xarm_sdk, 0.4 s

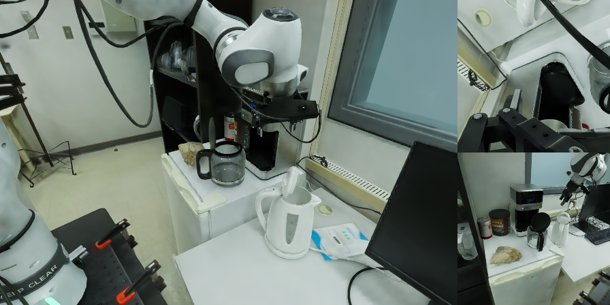R 647 -122 285, 36 20 -91, -72 68 -14, 88. Camera 110 -490 576, 59 64 -50, 74 -68 0
arm.set_servo_cartesian([647.2, -121.5, 284.5, -171.4, 23.0, -129.8])
arm.set_gripper_position(850)

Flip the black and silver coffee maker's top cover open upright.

arm.set_servo_cartesian([630.1, -49.8, 318.3, -151.2, 17.2, -116.8])
